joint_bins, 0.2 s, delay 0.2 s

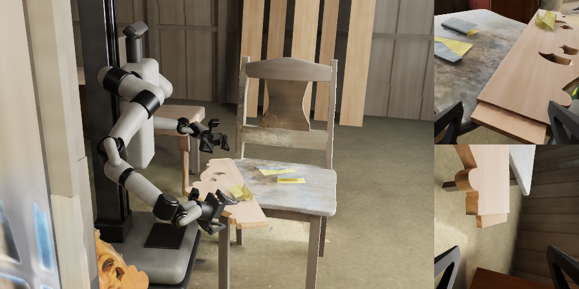R joints 20 61 25 -80 -43 -69 -1, 377 -420 79, 69 60 -40, 42 11 90, 86. L joints 55 31 36 -133 26 0 -68, 291 211 58, 56 -79 -24, -80 -60 7, 83. Camera 479 -1818 827, -9 93 -34, 100 10 0

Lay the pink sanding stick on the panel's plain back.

128 128 128 128 128 128 128 243 125 113 139 136 124 130 119 204
